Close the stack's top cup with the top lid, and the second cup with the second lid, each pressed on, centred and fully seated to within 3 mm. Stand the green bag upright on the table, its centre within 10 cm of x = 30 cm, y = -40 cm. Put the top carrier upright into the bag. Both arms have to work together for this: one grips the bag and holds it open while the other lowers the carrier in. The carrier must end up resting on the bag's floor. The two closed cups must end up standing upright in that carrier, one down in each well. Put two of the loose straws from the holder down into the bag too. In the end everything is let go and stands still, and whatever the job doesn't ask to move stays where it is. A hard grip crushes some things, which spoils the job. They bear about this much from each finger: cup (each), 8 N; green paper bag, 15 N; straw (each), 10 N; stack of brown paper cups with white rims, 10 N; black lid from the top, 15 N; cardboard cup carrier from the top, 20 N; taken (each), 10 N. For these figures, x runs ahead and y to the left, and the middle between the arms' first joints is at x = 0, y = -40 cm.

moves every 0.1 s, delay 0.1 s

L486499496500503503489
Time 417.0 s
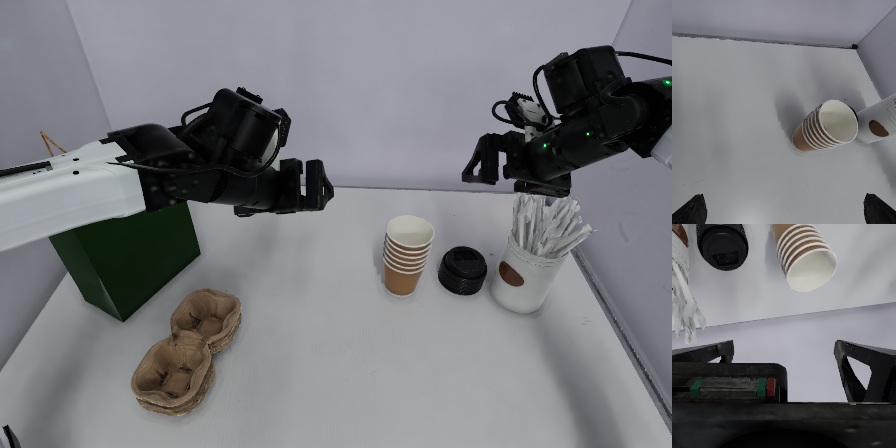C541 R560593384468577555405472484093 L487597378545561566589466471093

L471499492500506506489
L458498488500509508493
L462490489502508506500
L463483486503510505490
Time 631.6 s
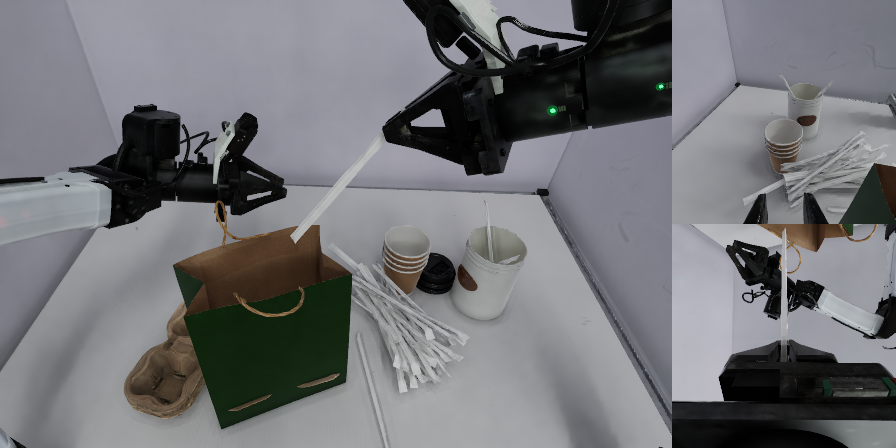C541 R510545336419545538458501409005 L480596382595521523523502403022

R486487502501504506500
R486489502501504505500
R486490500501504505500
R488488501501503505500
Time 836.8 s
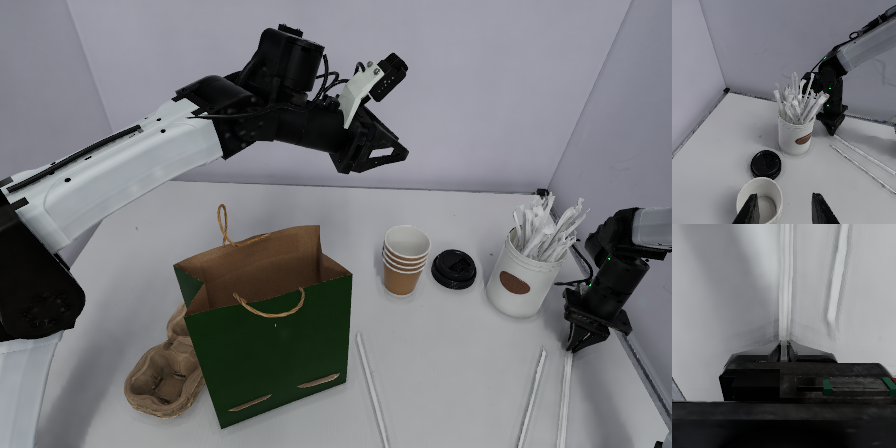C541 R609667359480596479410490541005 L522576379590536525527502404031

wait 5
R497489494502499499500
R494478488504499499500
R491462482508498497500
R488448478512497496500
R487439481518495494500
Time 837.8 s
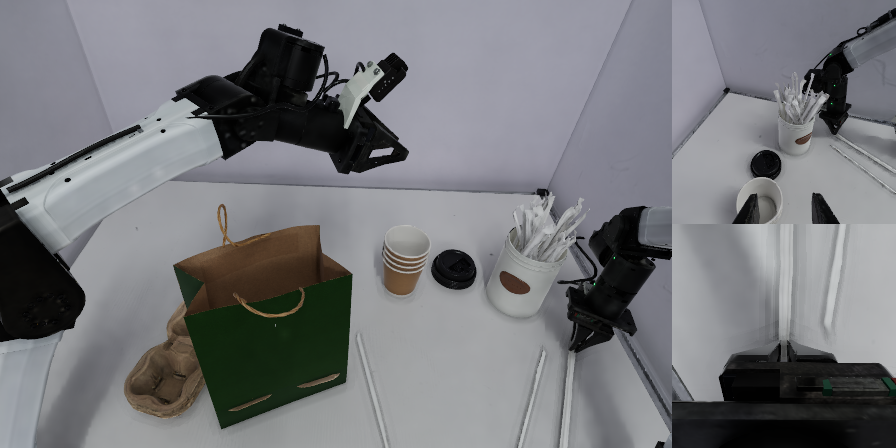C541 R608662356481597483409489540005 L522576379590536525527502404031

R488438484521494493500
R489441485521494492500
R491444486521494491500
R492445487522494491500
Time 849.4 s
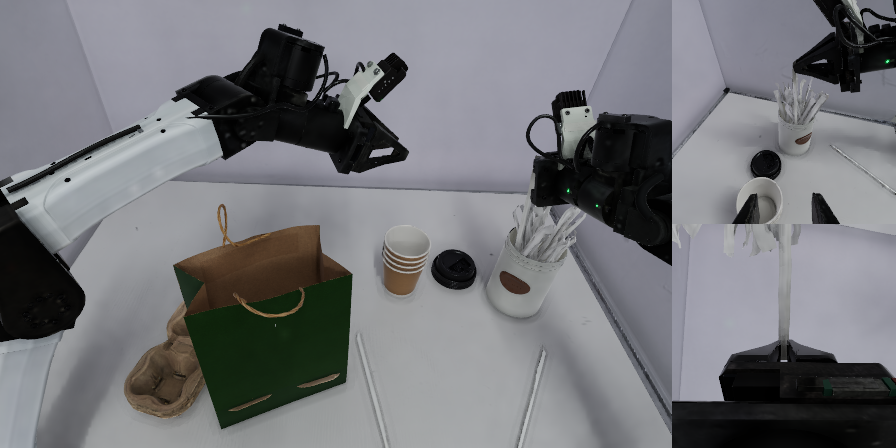C541 R579587390495534594401512491005 L522576379590536525527502404031

R503493497505500503500
R502490497506500504500
R503491497506500504500
R502491497506500504500
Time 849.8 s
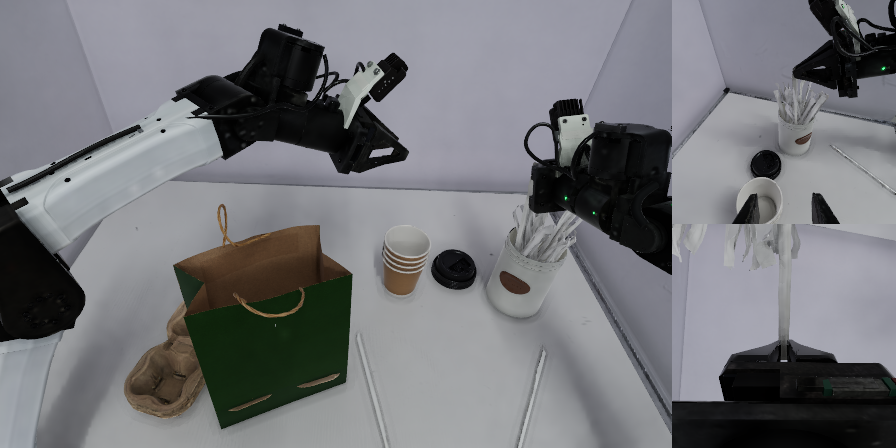C541 R579590390495534594401512491005 L522576379590536525527502404031

R502492497505500503500
R502492497505500503500
R502492497505500503500
R503494497505500504500
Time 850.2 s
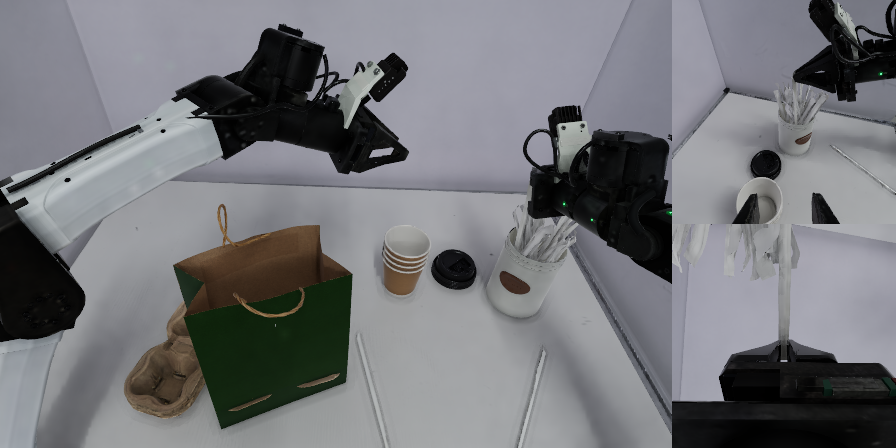C541 R579593390495534594401511491005 L522576379590536525527502404031

R503494497505500504500
R502493498505500504500
R502492498506500504500
R501492498506500504500
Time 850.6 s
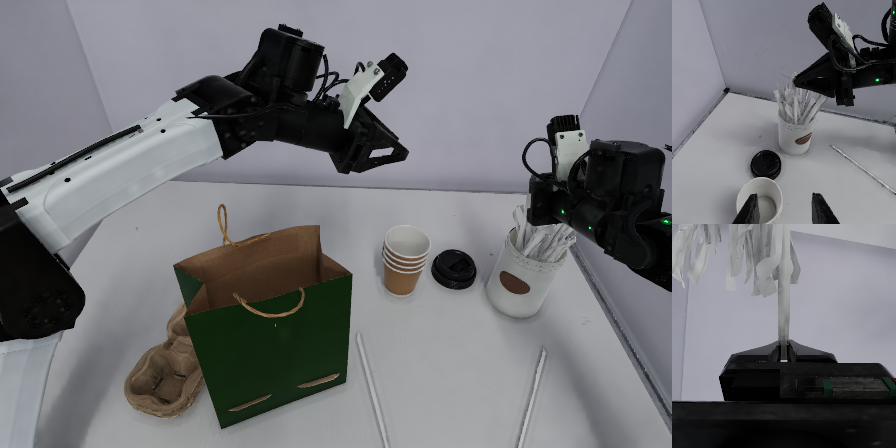C541 R580596390495534594401511491005 L522576379590536525527502404031

R502493498505500504500
R502493498505500504500
R502492498505500504500
R502494498505501504500
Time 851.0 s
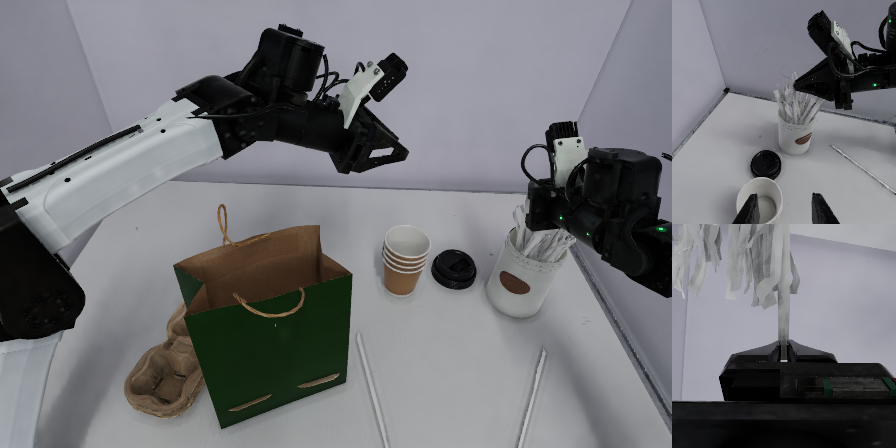C541 R580598390495534594401511490005 L522576379590536525527502404031

R501494498505500504500
R502494499505501504500
R502495499505501504500
R502494499505501504500
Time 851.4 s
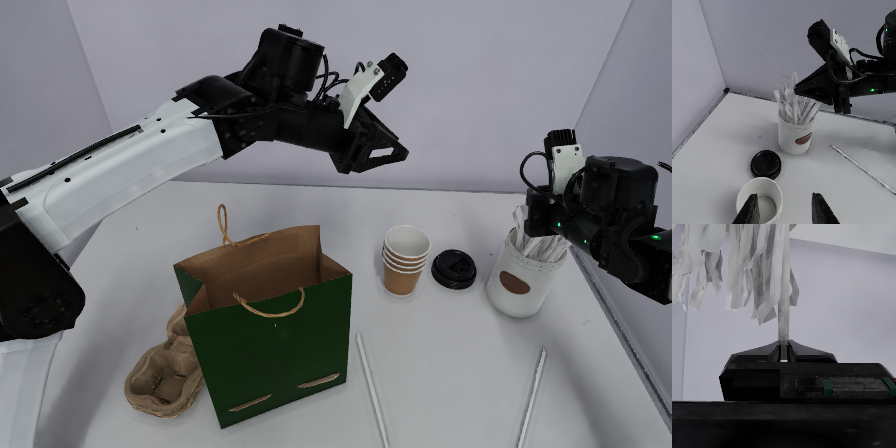C541 R580601390495534594401510490005 L522576379590536525527502404031

R502495499505500504500
R502496499505500504500
R502496500505500504500
R501496500504500504500
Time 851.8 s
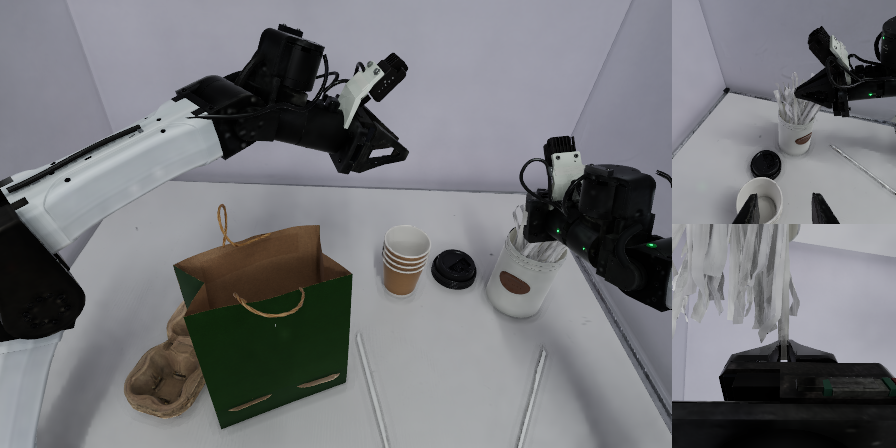C541 R581604389494534594401510491005 L522576379590536525527502404031

R501497500504500504500
R501501499503500503500
R501504499502500503500
R502507498
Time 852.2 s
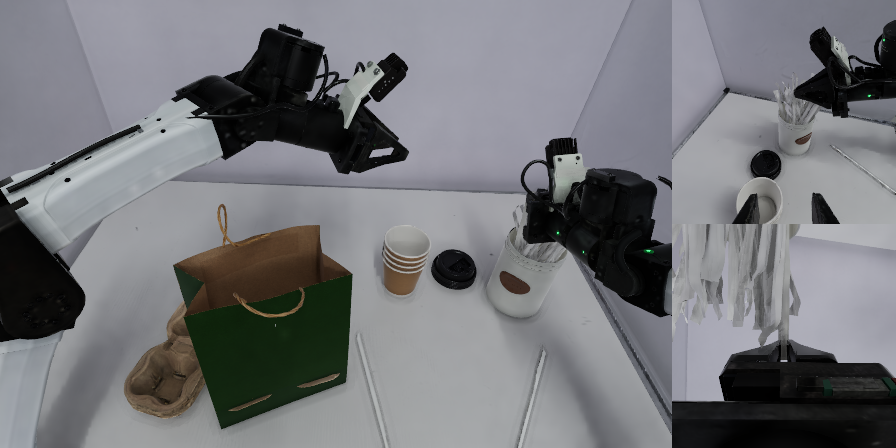C541 R581603390494530595401509491005 L522576379590536525527502404031

R502511498
R502511498
R501512497497501502500
R500500500500500500500
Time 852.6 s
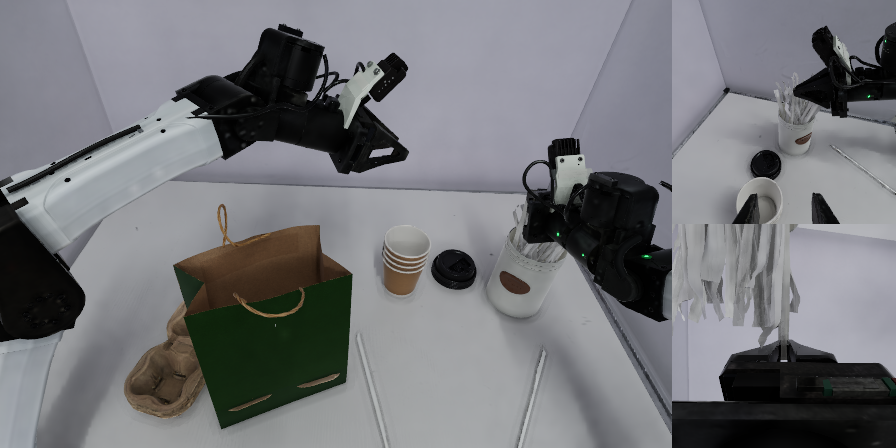C541 R581603390493527596401508491005 L522576379590536525527502404031

hold
hold
hold
R500501500500500500516
R500501500500500500516
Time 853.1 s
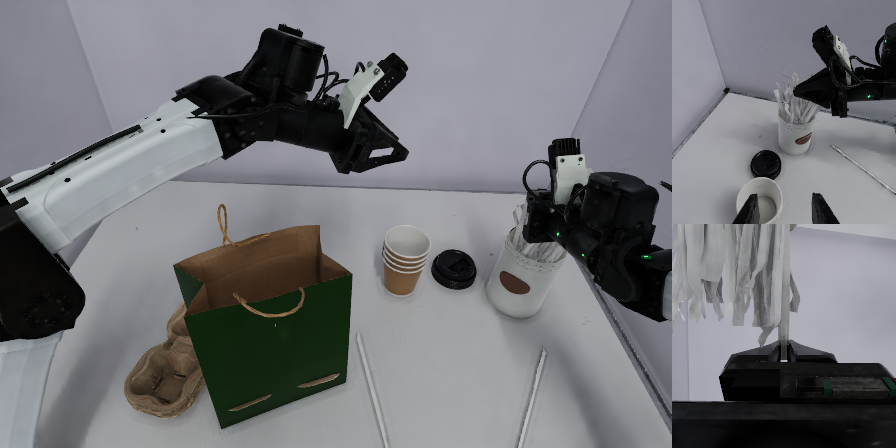C541 R581603390493527596401508491007 L522576379590536525527502404031

R500501500500500500511
hold
hold
hold
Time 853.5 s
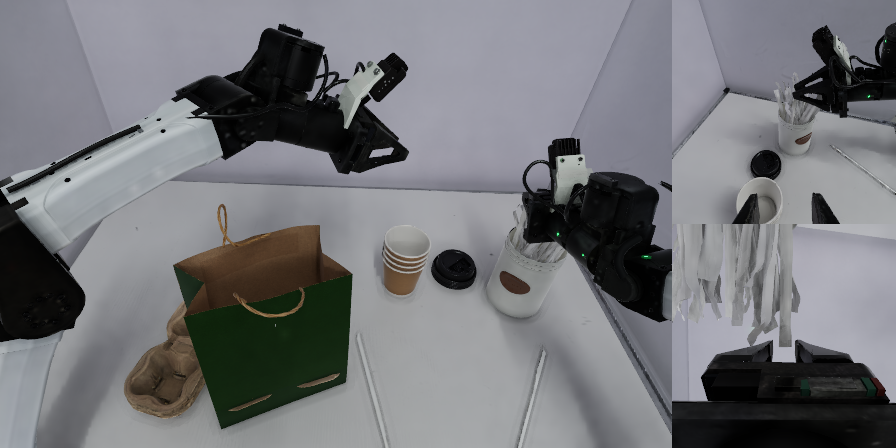C541 R581603390493527596401508491020 L522576379590536525527502404031

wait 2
R501493486
R501487473
R501485470
R503484462496500501500
R502487458492500502500
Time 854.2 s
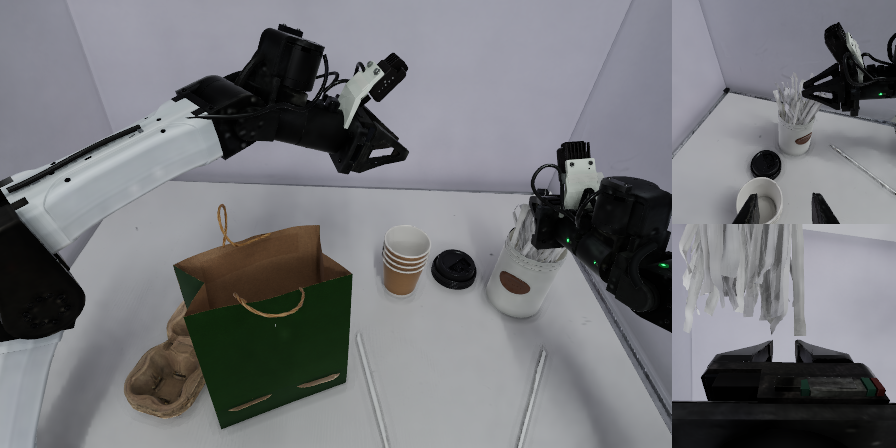C541 R582600385493526596401508491020 L522576379590536525527502404031

R502496463490500502500
R503503465484500504500
R504509468480500505500
R504513469475501507500
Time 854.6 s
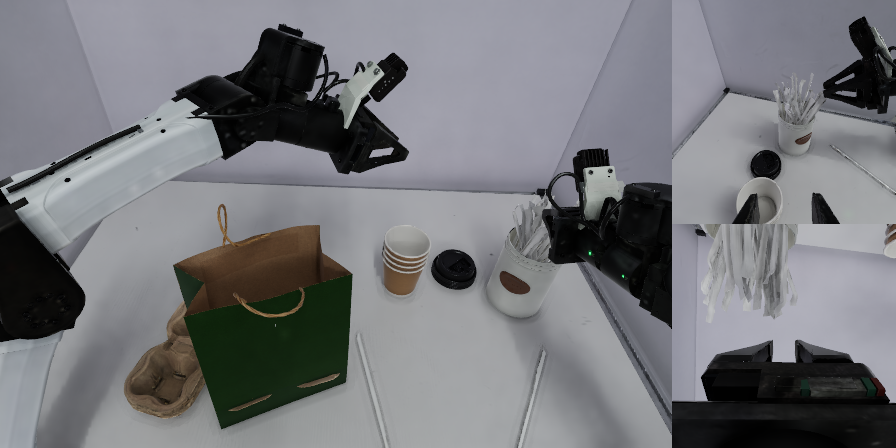C541 R583601375492536593401506489020 L522576379590536525527502404031

R503513468475501509500
R503513468474502511500
R505515468474503511500
R505515468473504512500
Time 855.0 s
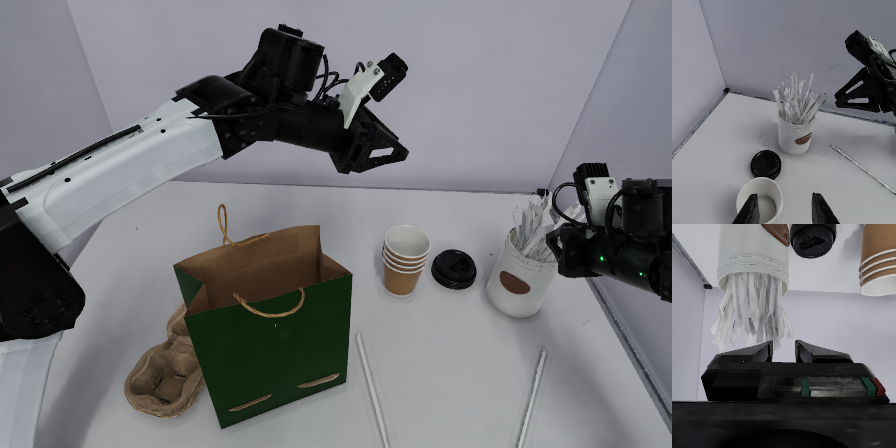C541 R584607367490557582401498490020 L522576379590536525527502404031

R503517469473504512500
R502518469473505512500
R502517469473506512500
R501514470474508512500
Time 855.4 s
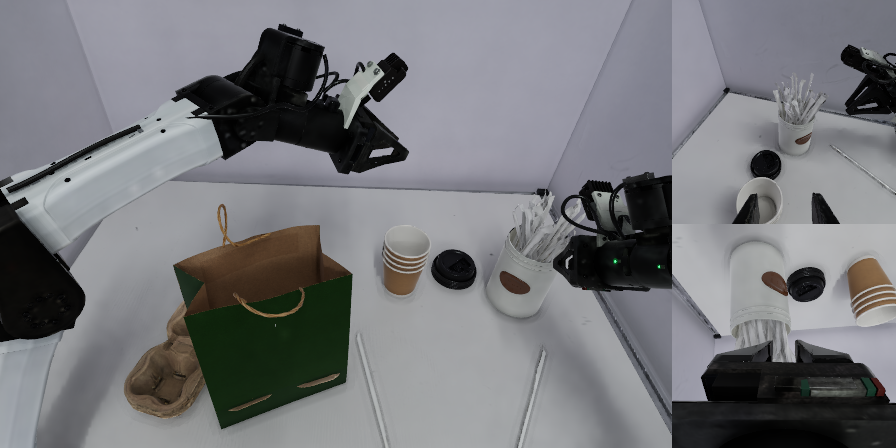C541 R586614360488575565401487496020 L522576379590536525527502404031

R501512471475510512500
R501513472476512512500
R502513473476512512500
R503515475476513512500
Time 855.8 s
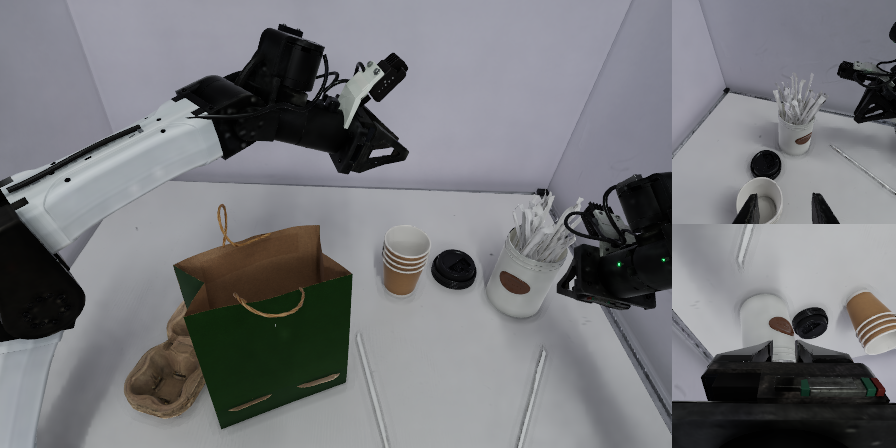C541 R587620353486587546403479510020 L522576379590536525527502404031

R502516477476513512500
R501520479477512512500
R501523481477512512500
R501530486478510512500
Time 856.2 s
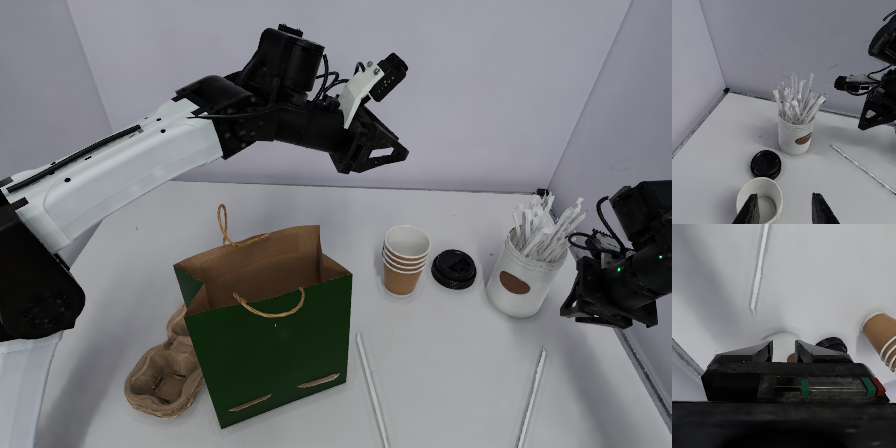C541 R590628348482595527407475527020 L522576379590536525527502404031

R501537489477509512500
R500536490480507510500
R499536495483505509500
R499535501487504508500
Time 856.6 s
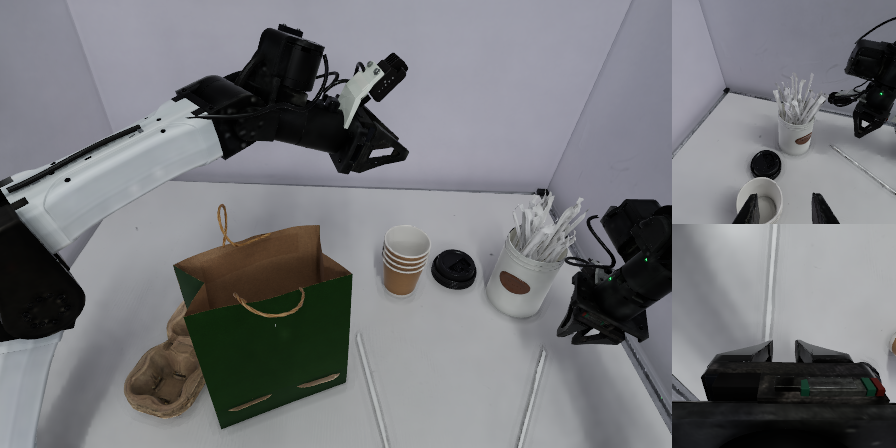C541 R592640346476597508412475541020 L522576379590536525527502404031

R500538505488504509500
R500527503491503507500
R501523506494501506500
R501517508497500505500
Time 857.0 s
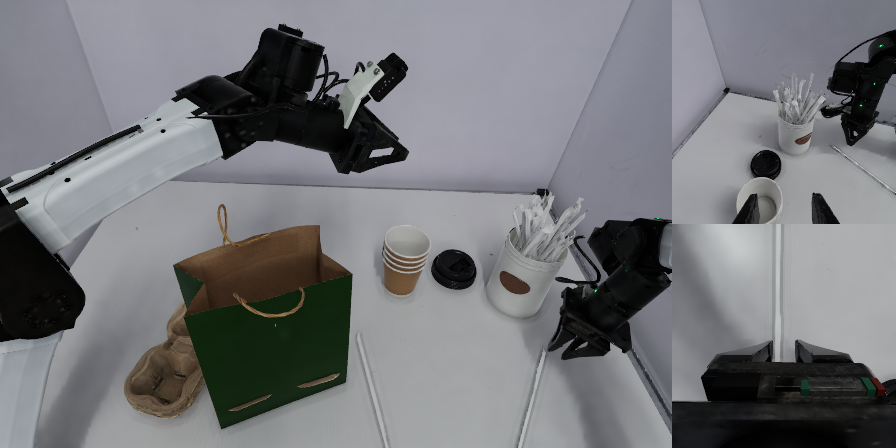C541 R593652347471596498416476548020 L522576379590536525527502404031

R502518509497500504500
R502516507497500504500
R502511508498500503500
R502506508
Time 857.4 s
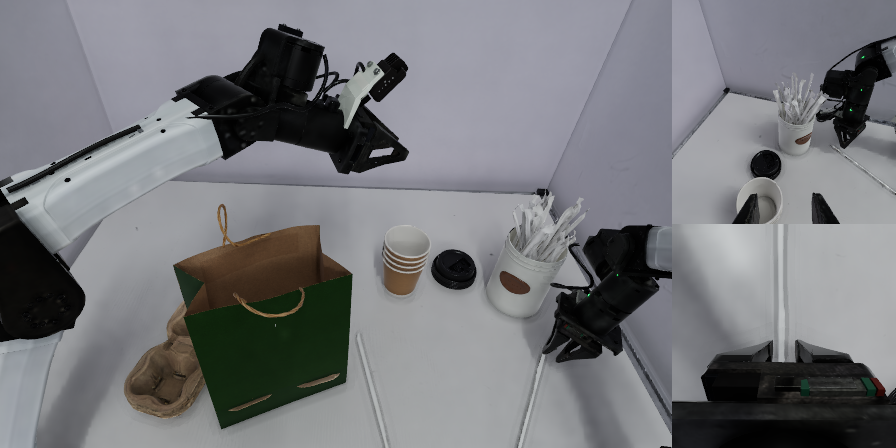C541 R594659350469595496417475550020 L522576379590536525527502404031

R502505507
R501502508
R501500508
R501499509
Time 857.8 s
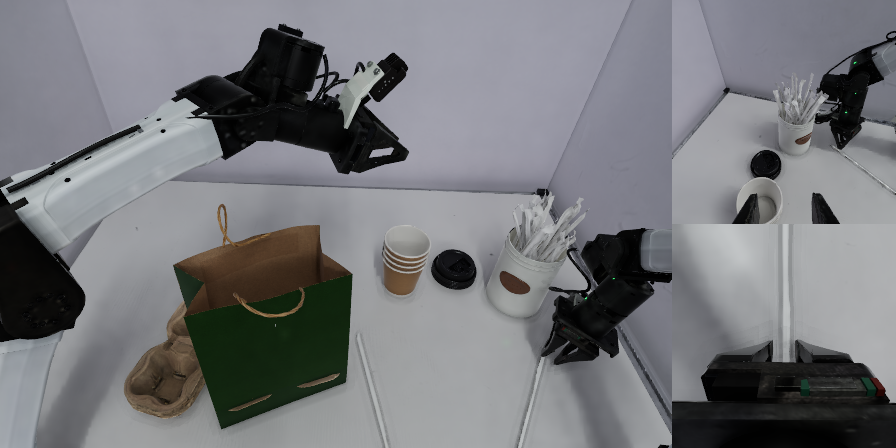C541 R595663351469595494417476550020 L522576379590536525527502404031

R502499510
R501498510
R500495509
R499493507
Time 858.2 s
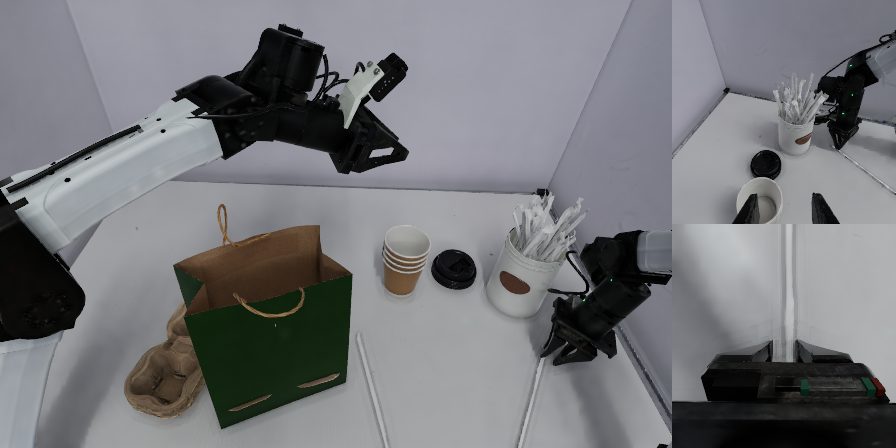C541 R596665352469595494417476550020 L522576379590536525527502404031

R499491506
R499491505
R499491505
R498492503
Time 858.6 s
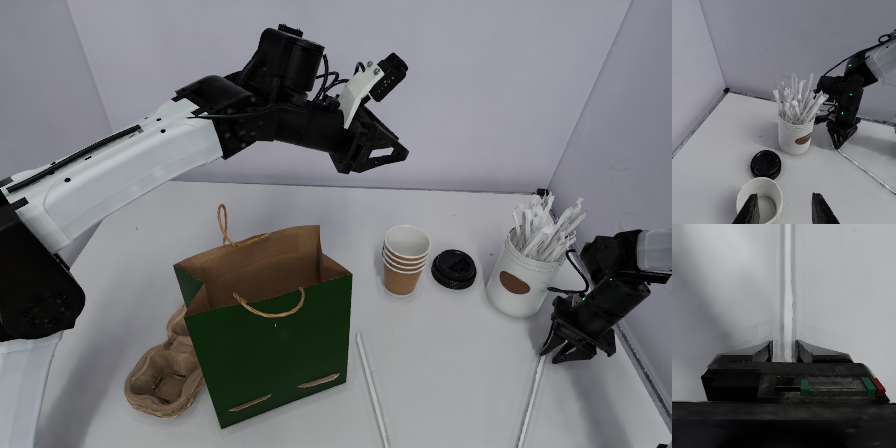C541 R596665354468595496417475550020 L522576379590536525527502404031

R498495498
R498498494
R499500494
R499500497
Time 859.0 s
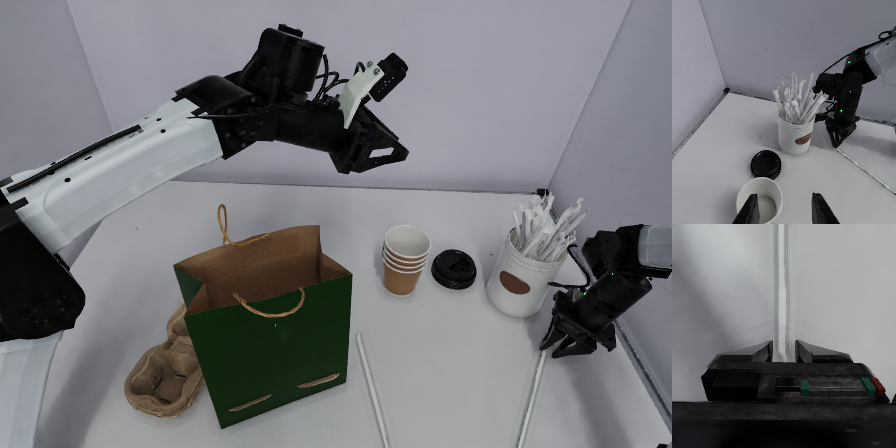C541 R596663355467594495417473549020 L522576379590536525527502404031

hold
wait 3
R501503502
R501506503
R501508504
